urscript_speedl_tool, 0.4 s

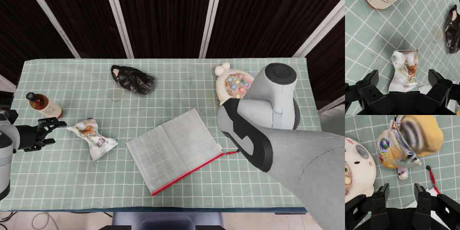R 271 731 248, 7 100 -1, -14 0 -99, 44. L -419 737 202, 40 85 35, 64 -53 55, 85. Camera 872, 0 94 35, 100 0 0

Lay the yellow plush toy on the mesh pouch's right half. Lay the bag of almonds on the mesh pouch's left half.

speedl(in_tool([0.000, 0.003, 0.147, 0.00, 0.00, -0.03]), a=5) # right
rq_move(123) # right
speedl(in_tool([-0.003, -0.005, 0.129, -0.01, 0.02, -0.04]), a=5) # left
rq_move(0) # left
